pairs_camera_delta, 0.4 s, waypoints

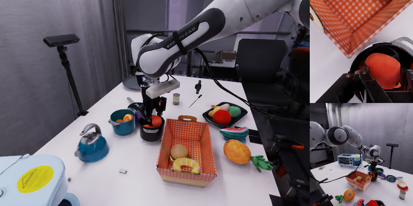R 2 79 707, 15 91 38, -79 34 -50, 44. Camera 525, 0 -86 -51

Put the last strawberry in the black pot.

position x=+0 y=+16 z=+5 rotation rx=-1.1 ry=+0.3 rz=+0.7 grip=+14
